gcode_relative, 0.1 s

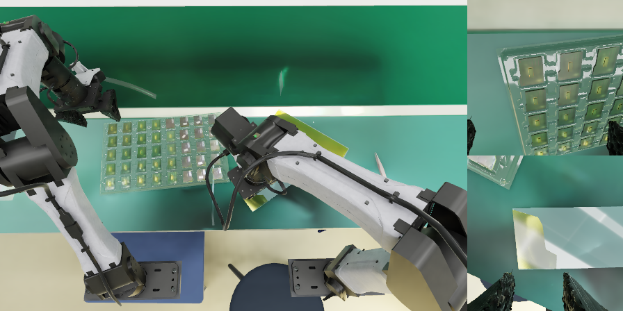R 205 -44 85, 4 0 -100, 54 -84 3, 36. L 378 336 78, -15 -21 -97, 3 -98 21, 94. Camera 25 11 722, 36 -1 -93, -2 -100 1

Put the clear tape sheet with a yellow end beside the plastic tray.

T1 G91 G1 X-0.4 Y2.3 Z-1.7 A0.0 B0.2 C0.3 S34.5
